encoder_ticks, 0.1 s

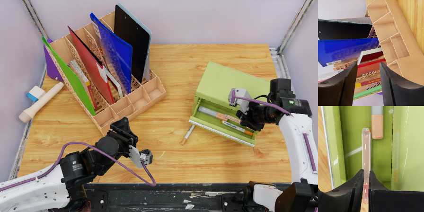R joints -6 68 60 -61 -31 -67, 250 -274 169, 37 48 -80, 89 -43 15, 10. L joints -63 41 25 -8 -29 73, 219 129 194, 80 -49 -35, -35 10 -93, 35. Camera -167 7 972, 51 1 -86, 2 -100 -1
1979,2818,2732,1356,1694,1283,10,1336,2509,2329,1962,1718,2876,35

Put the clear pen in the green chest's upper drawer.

1981,2821,2669,1407,1695,1268,0,1336,2509,2329,1962,1718,2876,34
